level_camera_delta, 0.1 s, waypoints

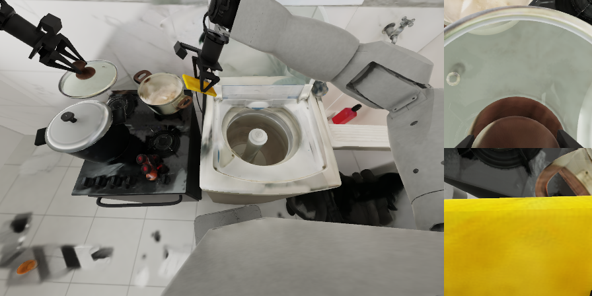R -75 370 422, -40 89 -24, -32 11 94, 69. L -488 332 460, 50 87 0, 0 0 -100, 46. Base. Head -12 66. Camera 555, 1 91 42, 100 -1 0

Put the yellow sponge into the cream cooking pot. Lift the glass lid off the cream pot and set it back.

R474499509504500496490 L500501499500500500490 B500500500
